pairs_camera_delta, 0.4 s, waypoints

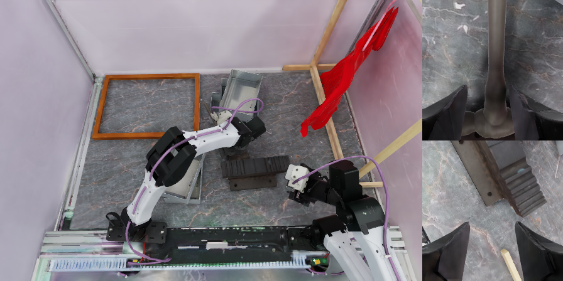R 255 134 865, -62 -14 77, 37 -92 13, 56. L 63 31 1072, -23 -2 97, 89 -40 21, 49. Camera 998, -2 -48 -88

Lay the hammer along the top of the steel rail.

R: position x=+0 y=+0 z=+0 rotation rx=-0.1 ry=+0.0 rz=+0.0 grip=-1 | L: position x=+8 y=+1 z=+12 rotation rx=-0.9 ry=+0.0 rz=+0.6 grip=+1
